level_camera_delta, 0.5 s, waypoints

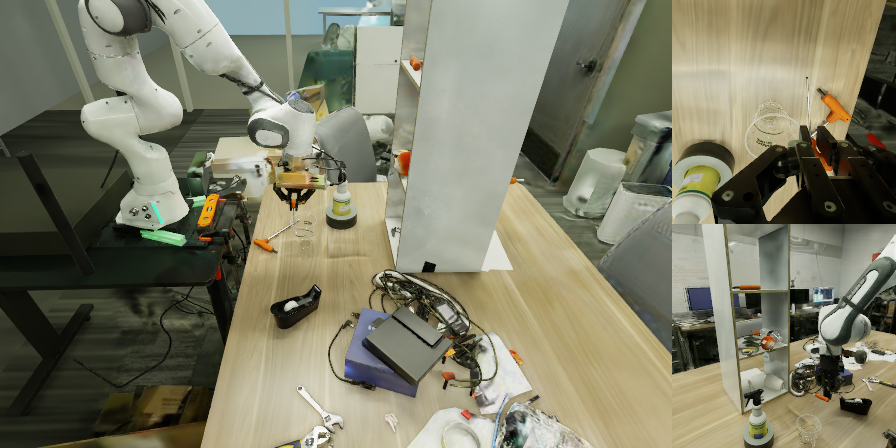R -136 652 979, -12 99 11, -99 -11 -11, 10. Camera 872, 0 59 80, 100 0 0

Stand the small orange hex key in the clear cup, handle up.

R518511550547453510490
